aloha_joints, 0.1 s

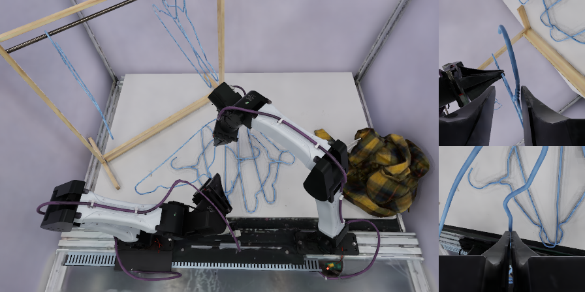R joints 47 115 115 -64 -1 58, 287 62 198, 27 33 -90, -11 -92 -37, 3. L joints -91 64 34 -18 -53 80, 153 64 181, 79 -41 -45, -9 64 -76, 30. Camera -160 16 962, 49 4 -87, 3 -100 -3
[-1.589, 1.109, 0.589, -0.320, -0.933, 1.403, 0.35, 0.829, 2.003, 2.001, -1.125, -0.016, 1.011, 0.04]

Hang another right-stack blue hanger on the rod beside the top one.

[-1.587, 1.111, 0.576, -0.340, -0.927, 1.416, 0.36, 0.829, 2.003, 2.001, -1.125, -0.016, 1.011, 0.00]
